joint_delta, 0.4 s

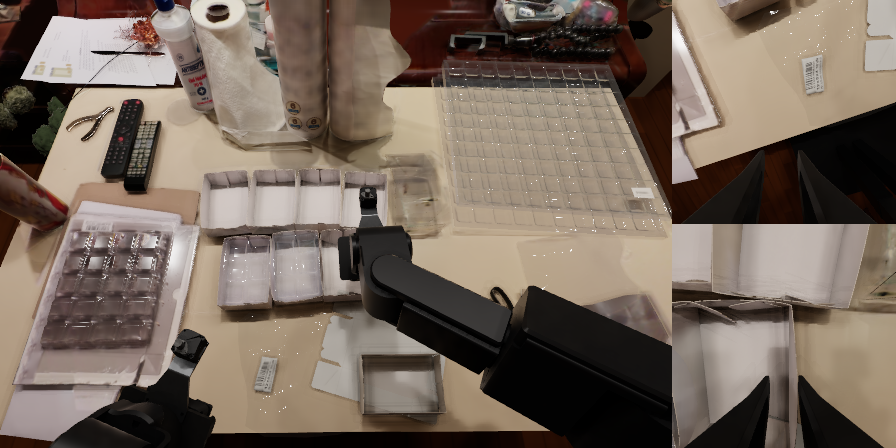R joints -58 1 80 -60 -68 -55 62, 541 18 39, 25 1 -97, 6 -100 1, 22. L joints 48 -63 -78 131 67 47 -65, 315 250 123, 24 -9 -97, -34 -94 0, 26. Camera 319 79 635, 45 -1 -90, -1 -100 1

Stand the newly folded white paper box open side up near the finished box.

R475522507415511445534502 L500500500500500500500501
